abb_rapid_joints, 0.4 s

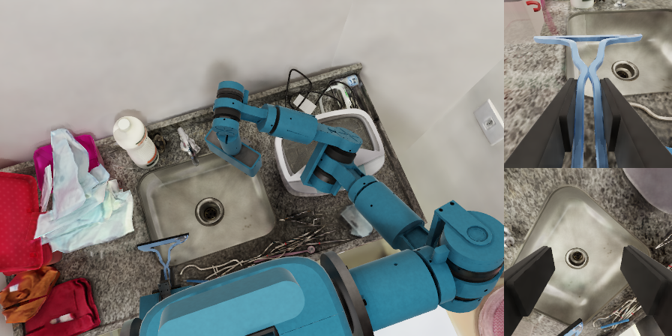R joints 152 -101 33 72 -134 116 117, 408 -103 157, 3 -7 -100, -79 -61 1, 59. L joints -21 -104 138 -119 104 29 -64, 192 174 59, 82 -8 -56, -10 -100 0, 17. Camera 58 -28 1241, 29 -9 -95, -31 -95 0
T_ROB_R: MoveAbsJ [152.3,-100.7,32.9,72.4,-134.3,115.5,117.2], vmax, fine, tool0;
T_ROB_R: g_MoveTo 59.1;
T_ROB_L: MoveAbsJ [-21.3,-104.0,138.2,-119.0,103.7,28.7,-63.7], vmax, fine, tool0;
T_ROB_L: g_MoveTo 17.4;

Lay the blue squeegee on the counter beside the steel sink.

T_ROB_R: MoveAbsJ [151.8,-101.2,34.0,72.2,-135.6,116.2,116.6], vmax, fine, tool0;
T_ROB_R: g_MoveTo 57.8;
T_ROB_L: MoveAbsJ [-24.9,-98.7,136.4,-118.0,105.7,38.7,-76.5], vmax, fine, tool0;
T_ROB_L: g_MoveTo 0.0;
